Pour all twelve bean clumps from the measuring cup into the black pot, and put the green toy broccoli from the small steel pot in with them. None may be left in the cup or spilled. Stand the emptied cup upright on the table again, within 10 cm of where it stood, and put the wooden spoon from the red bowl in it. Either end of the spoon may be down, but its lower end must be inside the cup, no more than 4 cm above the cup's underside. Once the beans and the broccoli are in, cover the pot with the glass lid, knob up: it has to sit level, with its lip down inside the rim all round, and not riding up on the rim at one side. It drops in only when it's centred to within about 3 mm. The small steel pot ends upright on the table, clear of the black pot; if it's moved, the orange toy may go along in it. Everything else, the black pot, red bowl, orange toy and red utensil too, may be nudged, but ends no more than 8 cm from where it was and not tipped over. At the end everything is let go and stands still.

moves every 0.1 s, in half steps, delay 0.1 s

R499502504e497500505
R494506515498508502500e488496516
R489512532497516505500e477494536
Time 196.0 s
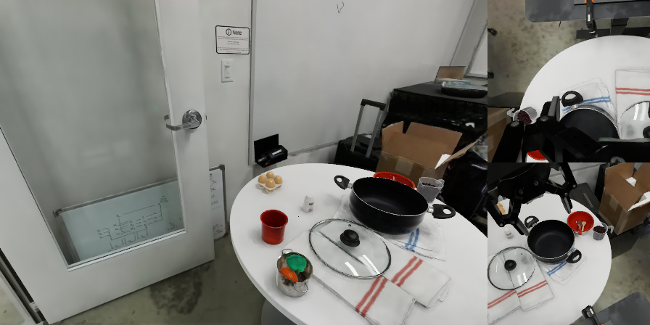C527 R657519371531595494421522444084e701428277

R482522555495526509500e461492561
R475532583494538513500e446492592
R471544610490548516500e434494622
R472558632488556516500e429502651
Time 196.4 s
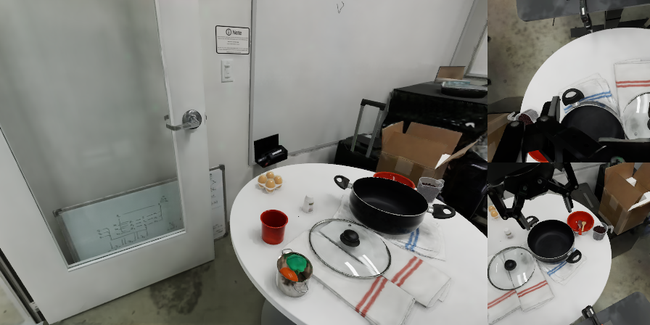C527 R656522376527596490414519453084e698428283

R478574653486564516500e431514677
R484592671487572518500e438530698
R499612684485578519500e448550711
R516630694485584519500e462572719
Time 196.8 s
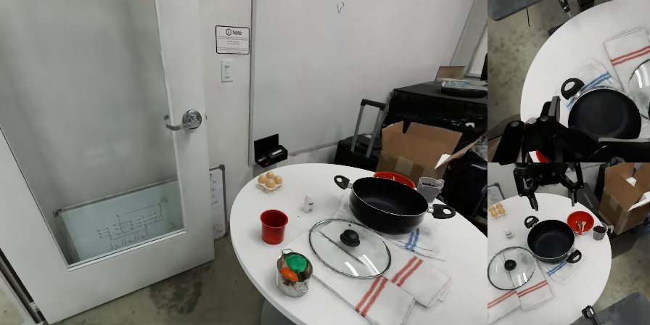C527 R655532395513597479402509481084e690429303

R533648697485586519500e482592721
R549664695485588519500e504614718
R564676686484590517500e523634707
R578686674484590517500e540650690
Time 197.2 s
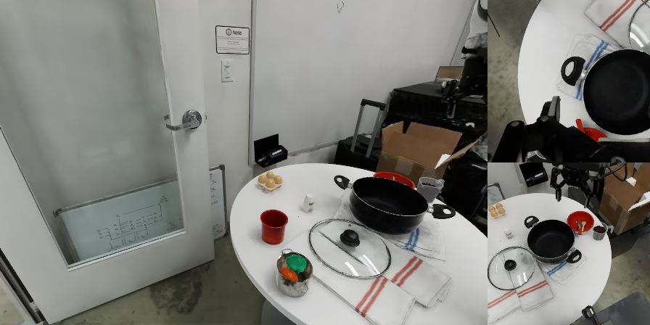C527 R663554420494596472403501524084e688440330

R590692660484590517500e555662671
R599692642486586516500e566668648
R605690623486582514500e572670624
R603680603488578512500e574666600
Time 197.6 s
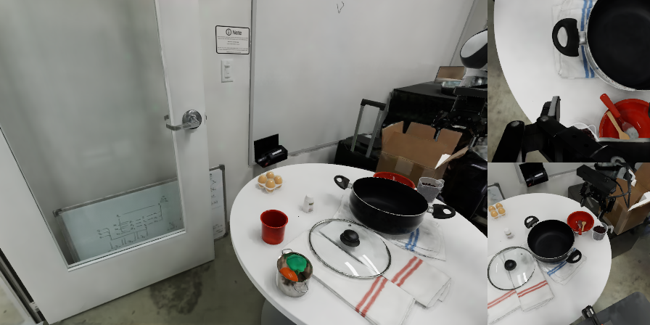C527 R680583439475593472423498563084e695459353

R597666586490572512500e571658576
R586646569492564511500e566644556
R570620558493554509500e555624540
R552592546495542507500e543602528
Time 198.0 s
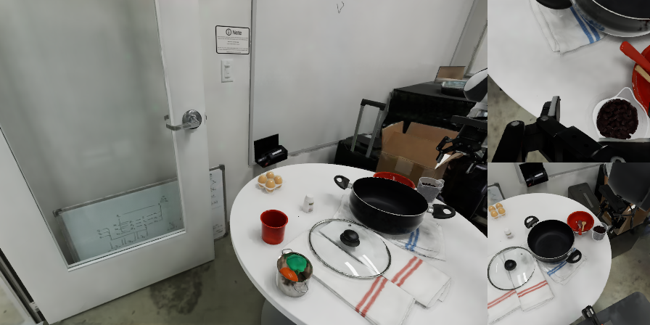C527 R696608447462590477449500586084e705478364

R531560542497530507500e529574518
R510530537501518506500e516550512
R497510533501512504500
R492500528503508504500
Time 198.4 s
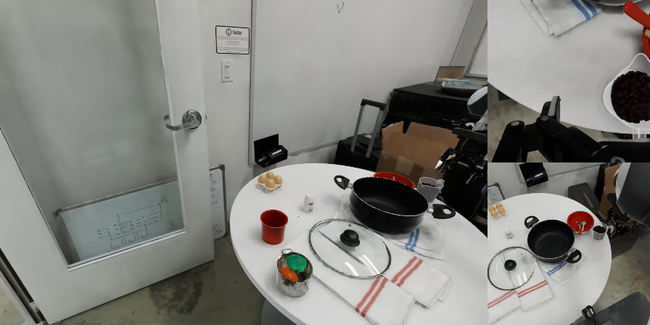C527 R703618449458589481460501592084e709488367

R492496524501506504500
R493498519501506504500
R495498517500506502500
R496500513
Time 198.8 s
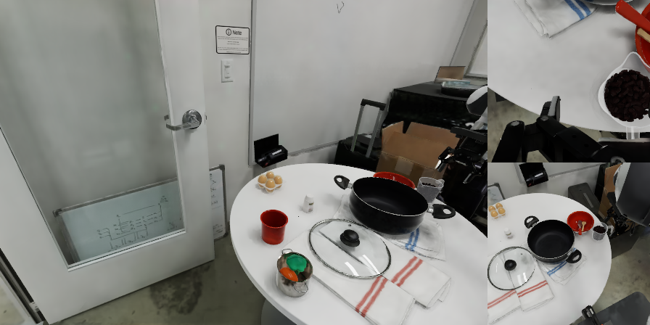C527 R702618451457589482462501593084e710489367

R497502509
R499502504
hold
hold
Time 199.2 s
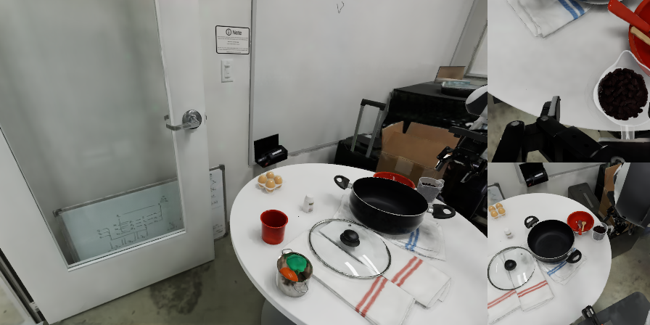C527 R702618452457589483464500593084e710490367

R500496498
R502496498
R502496498
R502498498
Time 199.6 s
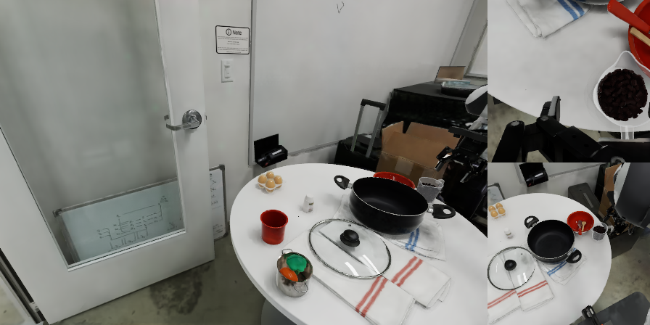C527 R702618453456588483464501593084e710491367

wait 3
R495516497500498500460
R489530498500498500460
R488540498500498500460
R488544500502500500460
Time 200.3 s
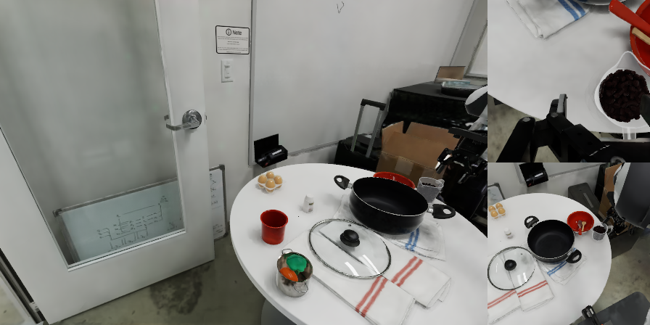C527 R701619452456588482464501593067e710492368

R491544506502500500465
R493538509504500499474
R494532513504500499484
R494530513506500497494
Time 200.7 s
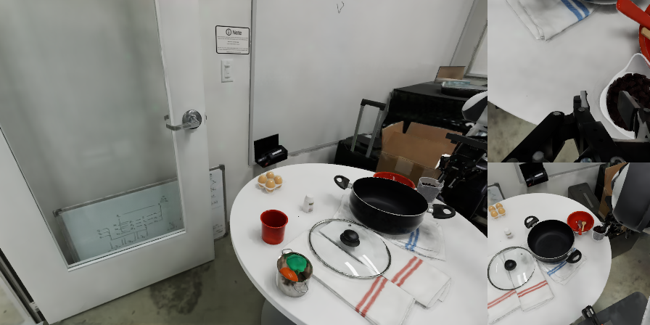C527 R700624450455587481464502593029e710495368

R494530513506500497500
R494530511
R496528511
R496522511
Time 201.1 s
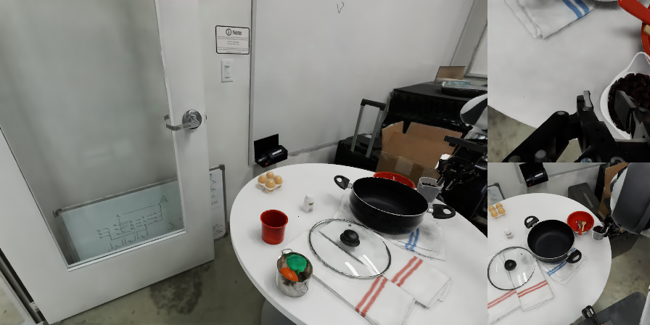C527 R699627450455587481464502593026e710497368

R498518512
R498514512
R498512512
R498510512
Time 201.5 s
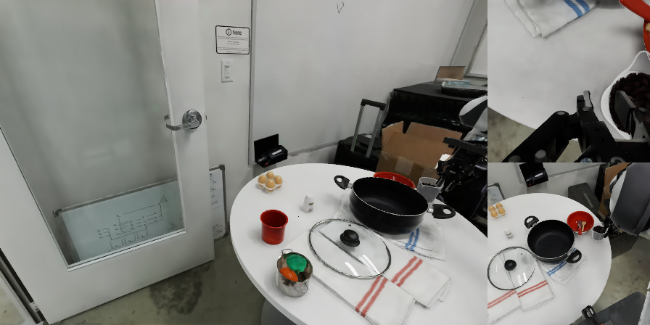C527 R699628450455587481464502593026e710498369

R498510512
R497510509
R499508506
R500506502
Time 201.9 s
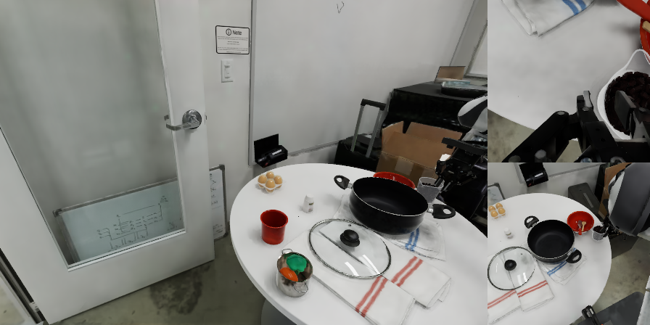C527 R699629452456588482464501593026e709498369

hold
hold
R504498499
R504498499
hold
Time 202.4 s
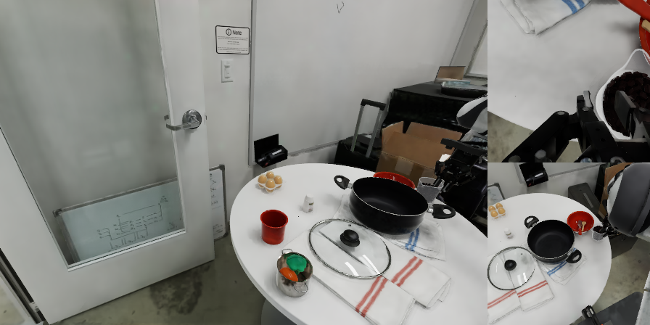C527 R699630452456588483464500593026e709499369

hold
hold
hold
hold
R500498498500498500474
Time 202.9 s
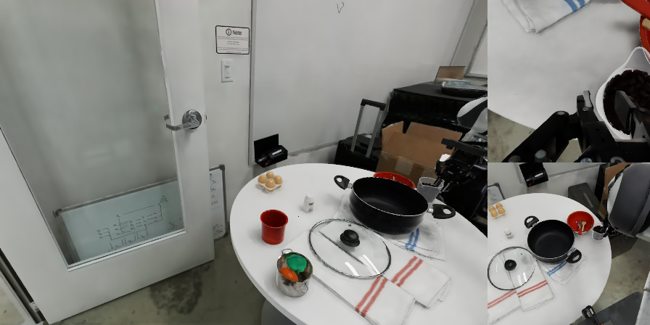C527 R699630452456588483464500593026e709499369

R500498498500498500474
R500498498498500500476
R500496498498500500487
R500496498
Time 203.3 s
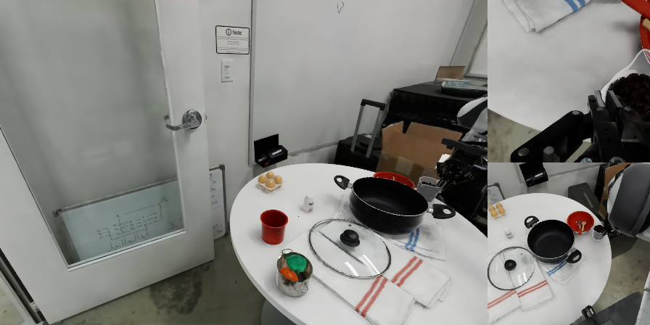C527 R699630452456588483463500593005e709499369

R500496498
R501470492
R504444487
R501418484501500496496
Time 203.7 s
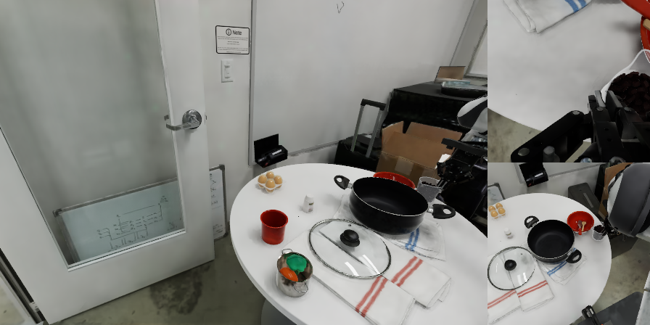C527 R699629452456588483463500593004e709498369

R496398476503500493496
R489386469502500489496
R486386464502500488496
R484390460505500481496
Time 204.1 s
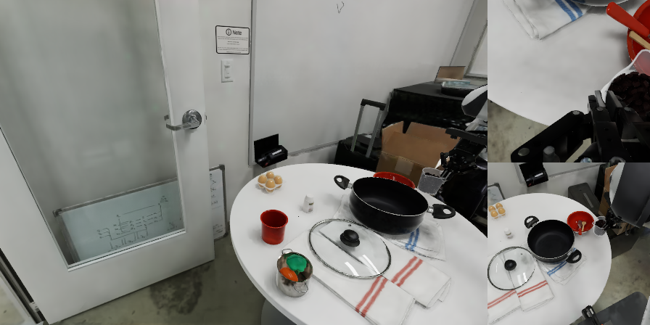C527 R699617453458589484462499593004e707489367

R483396458506500477496
R481402454511498466496
R480404451514496457496
R473416447517496451496
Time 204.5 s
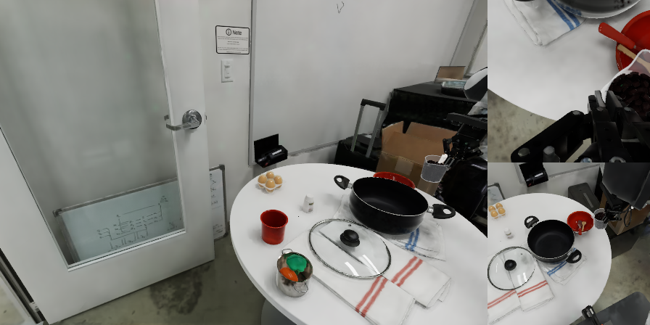C527 R696603452467594487461499592004e701474362

R467426444520494448496
R454446436522494450496
R445460432522494450496
R436476427521494454496
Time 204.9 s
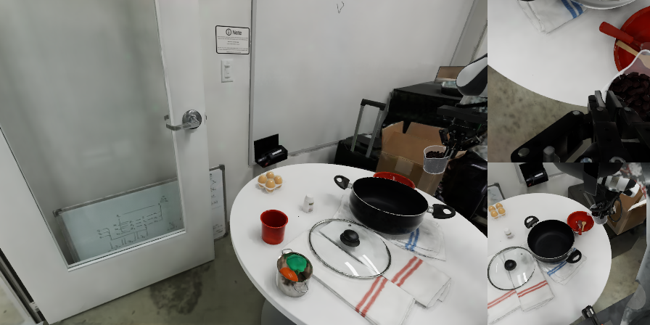C527 R690594449492600496458500591004e688461355

R430484428522494458496
R427492433522494462496
R429496434521494464496
R429498436521494468496
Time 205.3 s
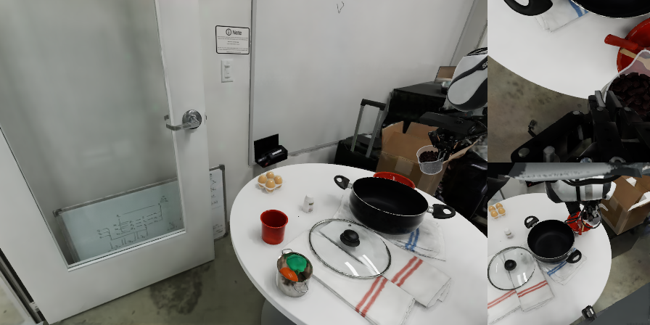C527 R678593442514599506455501589004e673456347

R428502441520494471496
R428504443520494473496
R426510445518494473496
R451512461513496482496
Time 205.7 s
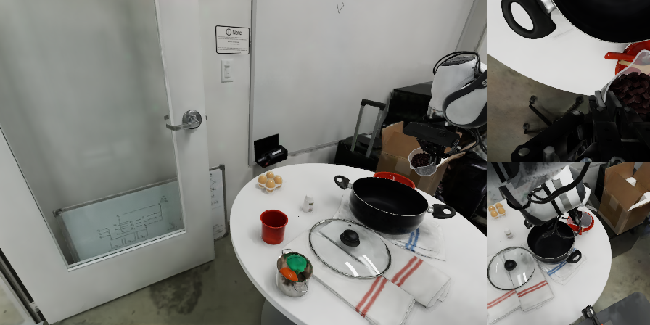C527 R666593435530594514454501589004e660455340

R458516466513496482496
R467518471511496482496
R471516472511496482496
R480514475508496487496
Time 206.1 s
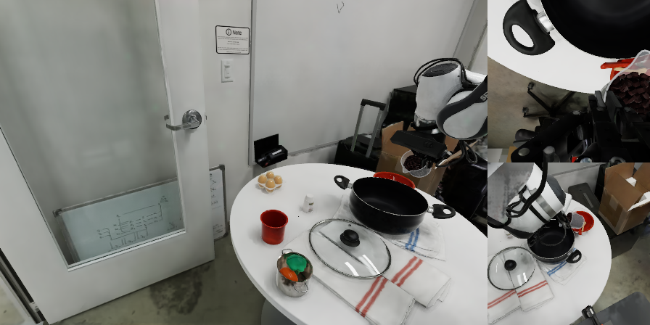C527 R657594431538590521453500588004e650457334

R482514475506496487496
R486512478504496487496
R489510480504496489496
R489510481504496489496
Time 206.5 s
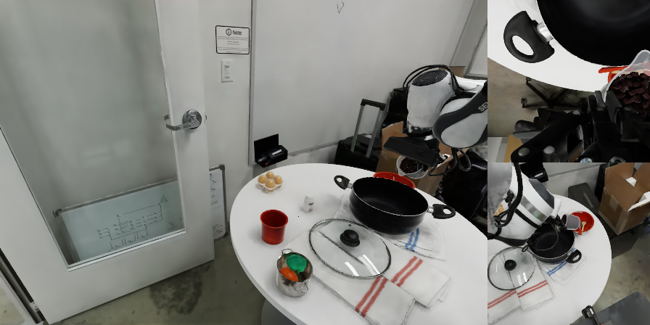C527 R653595428543587524452499588004e644460330

R489510483504496489496
R491510483504498489496
R490510485502498489496
R490510487502498489496
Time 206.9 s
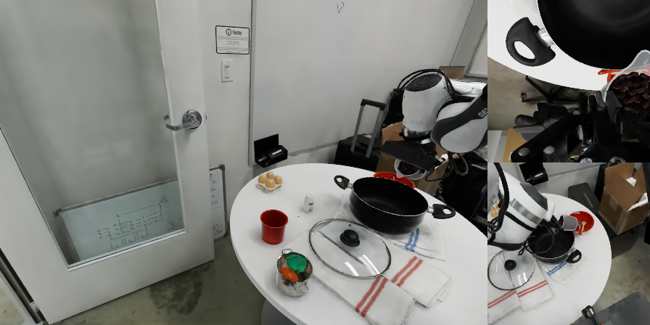C527 R650596427546585526451499587004e641461328

R494508491503496491496
R501508494501496494496
R507508495
R508508497
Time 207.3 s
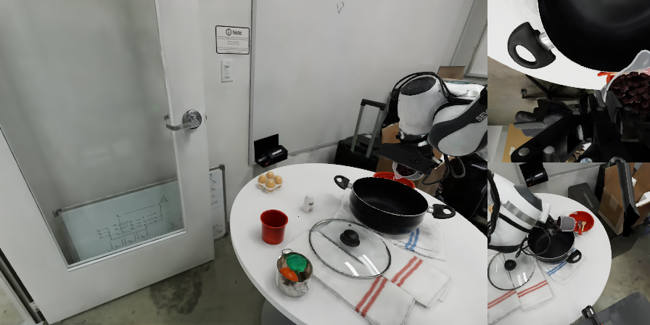C527 R648596426548584527451500587004e639462326

R508506497
R505506495
R505506495
R503506495
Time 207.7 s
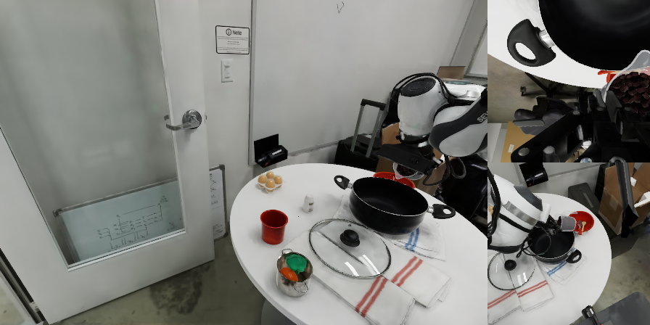C527 R649596426549583528450500587004e639462326

R501506496
R501504494
R499504494
R499502496
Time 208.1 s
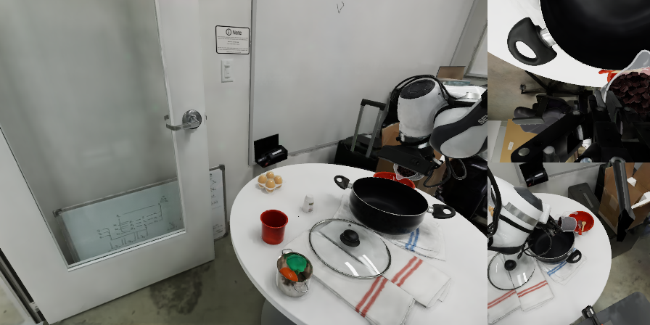C527 R650597426549582528450501586004e639462326

R499502496
hold
hold
hold
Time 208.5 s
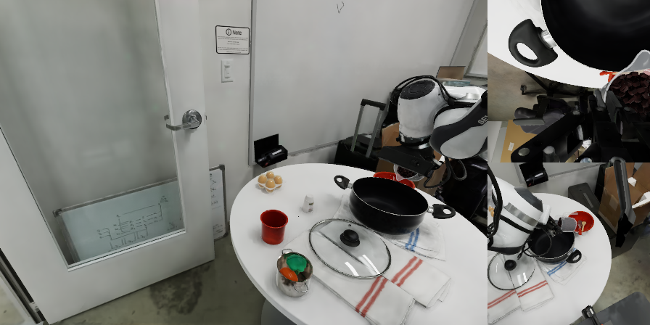C527 R650597425549583528450501587004e639463327

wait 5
R493504495508500489496
R489512494516500475496
R486518490522500462496
R485524494529500451496
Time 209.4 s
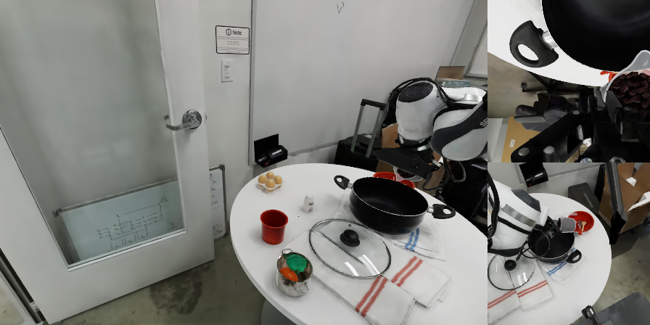C527 R649598424552580529450501587004e637464325

R483526505532498446496
R480524517534496446496
R482518525534496446496
R484514529534496448496
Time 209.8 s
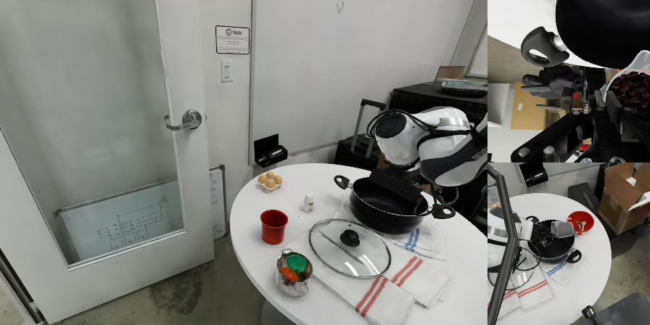C527 R647602419568564536452502587004e626475317

R485506531531496453496
R483502531530494457496
R482498529528494461496
R482494525527494463496
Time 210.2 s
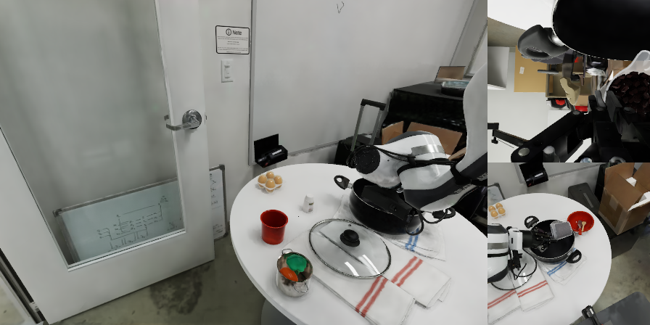C527 R645604418579545542452502588004e619490312

R481494521525494464496
R479494520525494464496
R477496518525494464496
R477496518525494464496
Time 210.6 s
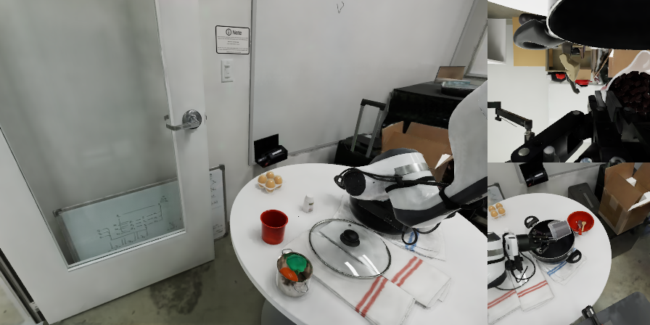C527 R644605418584529545452502588004e616500309

R476498516523494464496
R476500514523494464496
R474500512523494464496
R474502512523494464496e512600510
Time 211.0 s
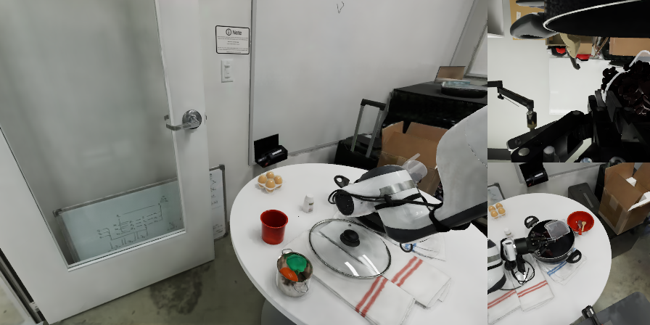C527 R643605418587513547452501588004e616511308

R476502512518494473496e512578512
R480506511511494482496
R485508510507498491496
R489506510505498495496
